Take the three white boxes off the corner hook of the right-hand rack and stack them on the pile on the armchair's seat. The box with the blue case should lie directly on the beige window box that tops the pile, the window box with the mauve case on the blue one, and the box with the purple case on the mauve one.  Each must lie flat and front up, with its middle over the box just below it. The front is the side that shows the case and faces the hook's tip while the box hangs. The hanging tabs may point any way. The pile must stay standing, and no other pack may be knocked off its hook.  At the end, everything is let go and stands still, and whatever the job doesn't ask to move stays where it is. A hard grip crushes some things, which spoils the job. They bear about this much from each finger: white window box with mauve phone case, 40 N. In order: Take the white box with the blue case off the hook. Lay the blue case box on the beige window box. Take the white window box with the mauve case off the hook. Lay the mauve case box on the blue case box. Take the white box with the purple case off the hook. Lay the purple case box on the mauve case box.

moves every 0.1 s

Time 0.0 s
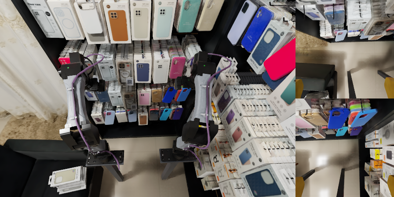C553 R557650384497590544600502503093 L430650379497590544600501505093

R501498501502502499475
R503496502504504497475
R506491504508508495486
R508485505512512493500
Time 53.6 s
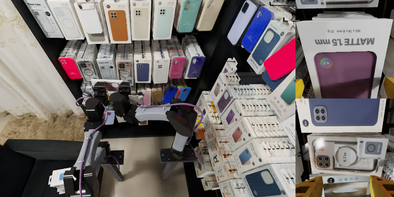C553 R474655391509505599500600495049 L442655387501502600499400502092

R494501494500497500500
R494502494
R494502494500497499500
R495502495
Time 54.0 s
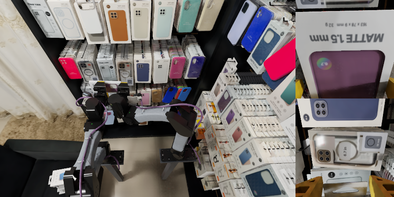C553 R472655389507505600500600495049 L442655387501502600499400502092

R497502497
R499502499
R499502499
R499502499
R499502499 L500500500499499500495
R499502500 L500500500499500500495
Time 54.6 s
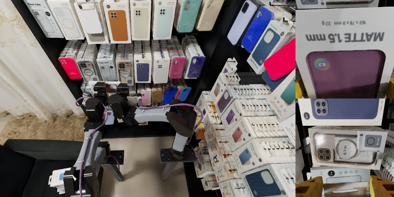C553 R472654388507505600501600495049 L442655387501502600499400502089

R499502500 L500500500499499500493
R499502500 L499501501499499500493
R499502500 L500501500499500500493
R499502500 L499501500499500500495
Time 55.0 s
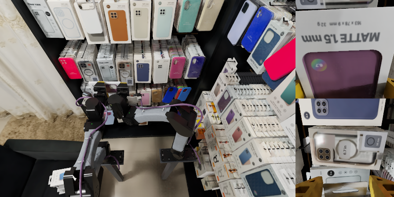C553 R472654388507505600502600495049 L442655387501501600499400501085

R499502500 L500500500499500500495
R499502500 L500501500499500500506
R499502500
R499502500
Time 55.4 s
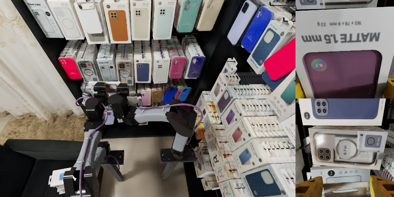C553 R472654388507505600502600495049 L442655387501501600499400501085

R499502500
R499502500
hold
hold
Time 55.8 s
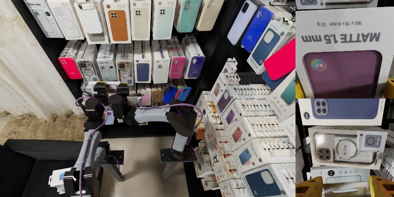C553 R472655388506505600501600495049 L442655386501502600499400502085

hold
hold
R500501500499500500514
R500502500499500500513
R500502500499500499508 L500498500
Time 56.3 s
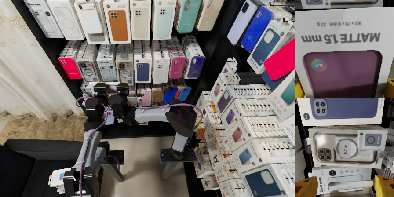C553 R472654388506505600498600496061 L442657386501504600498400505085

R501502500499500497500 L500494501503500501500
R501502500499500496500 L500494501503500501500
R501502500499500496500 L500493500503500501500
R502501497499500496495 L498494500503500501500
R504501495499500496495 L496494500503500501500
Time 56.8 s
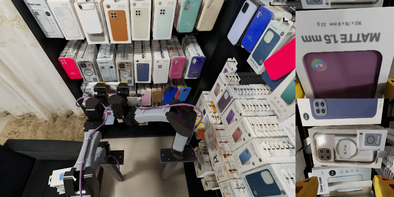C553 R472655388506505600498600495060 L442657386501504600498400504085

R509499491499501495504 L492494499503500501500
R514497488498502494500 L489494498503500501500
R525493488497504492500 L487495498503501501500
R534488490497506491500 L487496498502501502500
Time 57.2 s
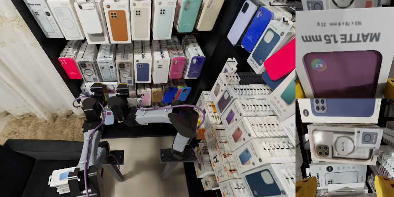C553 R473654385504507600503600493063 L437657386498504600498400504085

R544486493497508488500 L483499499500500504500
R549488495496510484500 L480503500499498505500
R553489498494511481500 L472509502495495508500
R555489500494512479500 L467512503493492511500
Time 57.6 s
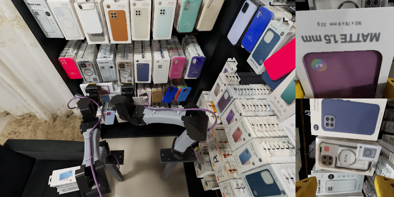C553 R482651383508510599514598489063 L428660386491508599500400508085

R545490502495511483500 L476508502494494510500
R544485501496511484500 L475508500493494510500
R545481500497511484500 L471510499491492511500
R543480501498511487500 L472508498492492510500
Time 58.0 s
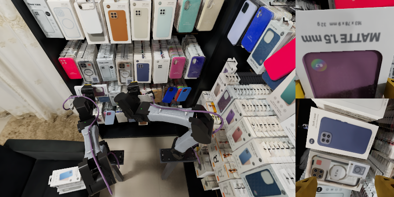C553 R492650383516514598528594482063 L419664386482516597506402518085

R547476500498511487500 L470511497491492510500
R548475500497511484500 L467517494489491510500
R545477499498510485500 L469514494490491509500
R547476499498510484500 L469513492489491510500
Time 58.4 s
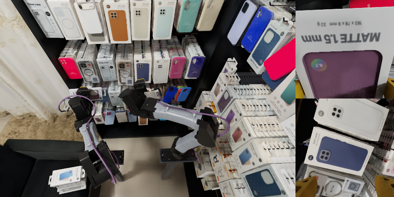C553 R502646384523516596536590476063 L410670384473526593509405529085

R549476499497511482500 L466513491488491511500
R544477499497510483500 L468512490489491510500
R545475498497510482500 L466516487487491509500
R547475497497510481500 L465517485486491509500
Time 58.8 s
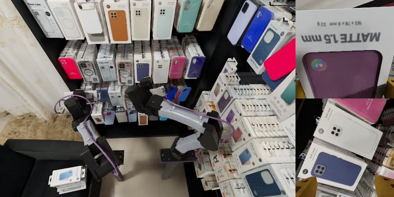C553 R511643385530517594546584470063 L401676381463534586512410541085

R544477497497510483500 L468514486488491508500
R545476497497510483500 L468516484487492507500
R545476497496510482500 L468517481486492507500
R542477497497509483500 L470514482487492506500
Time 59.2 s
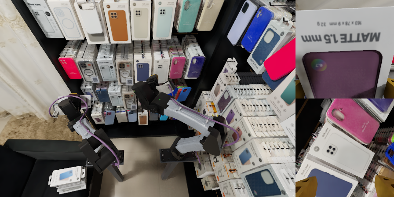C553 R521639385538516591554576464063 L391681376454542578512416553085

R541477496496509483500 L471516480486493506500
R540478497495509483500 L471518478484493506500
R535481498496509485500 L473516479486493505500
R535480499495509486500 L473518476485493504500
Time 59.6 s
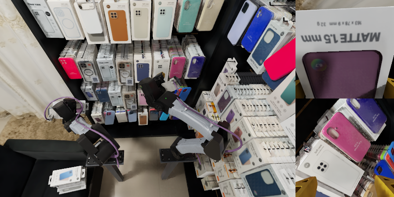C553 R530636386546515587561566456063 L383687370447550569510424564085

R534478499495509487500 L473519473484494504500
R531478499496508489500 L475517475485494503500
R530479499496508489500 L477519473484495502500
R530480499495508489500 L478520470484495502500
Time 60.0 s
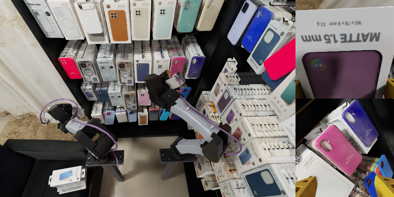C553 R538634387554514583565556448063 L376692363443558558507433574085

R527479500496507491500 L480518472485495501500
R527477500496508491500 L481520469484495500500
R527478501496508490500 L481521468484496500500
R525481501496507491500 L483519470485496500500
